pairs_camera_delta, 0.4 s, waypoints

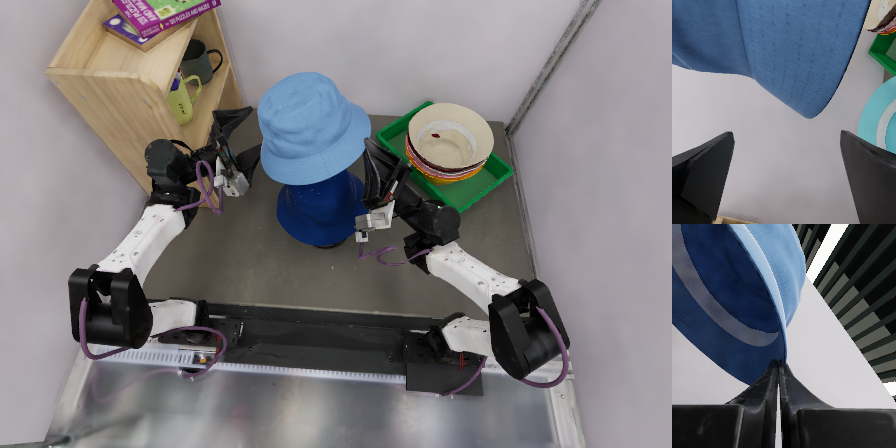R 56 -146 678, -74 -59 -33, 51 -16 -85, 0. L -172 -201 776, 91 -40 7, 21 62 76, 86. Camera 958, 0 -47 -88

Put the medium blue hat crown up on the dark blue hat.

R: position x=+2 y=+0 z=-1 rotation rx=-0.4 ry=-0.4 rz=+0.8 | L: position x=+25 y=-11 z=-11 rotation rx=+3.7 ry=+5.3 rz=+2.0
